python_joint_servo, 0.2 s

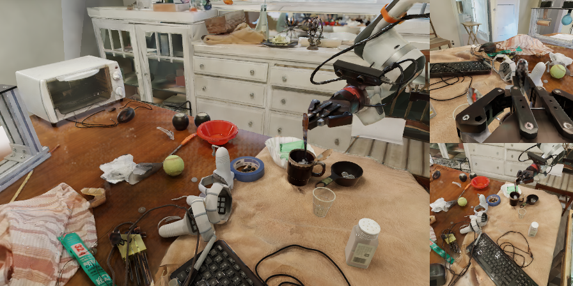R joints -32 25 -14 -122 73 88 31, 501 -147 198, 47 86 -21, 88 -48 -2, 16. Camera 371 526 523, 46 -73 -51, -85 -52 -2
arm.servo_j([-0.554, 0.435, -0.246, -2.136, 1.273, 1.533, 0.538])
arm.gripper.move(0.016)

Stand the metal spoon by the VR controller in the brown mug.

arm.servo_j([-0.558, 0.430, -0.245, -2.145, 1.292, 1.543, 0.517])
arm.gripper.move(0.036)
